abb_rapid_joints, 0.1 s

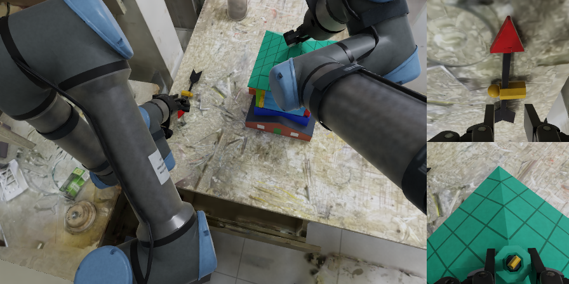R joints -58 -104 -108 -28 92 -4, 616 -12 335, 41 30 -86, 59 -81 0, 28. L joints -55 -141 -136 46 65 -148, 559 350 64, 70 -3 -71, 9 99 6, 26. Camera 91 7 885, 36 21 -91, 23 -96 -13
T_ROB_R: MoveAbsJ [-57.6,-103.9,-108.3,-27.6,92.1,-3.9], vmax, fine, tool0;
T_ROB_R: g_MoveTo 27.5;
T_ROB_L: MoveAbsJ [-55.1,-140.9,-136.3,45.6,64.7,-148.2], vmax, fine, tool0;
T_ROB_L: g_MoveTo 26.1;

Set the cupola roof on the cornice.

T_ROB_R: MoveAbsJ [-57.6,-103.9,-108.3,-27.6,92.1,-3.8], vmax, fine, tool0;
T_ROB_R: g_MoveTo 4.6;
T_ROB_L: g_MoveTo 26.3;
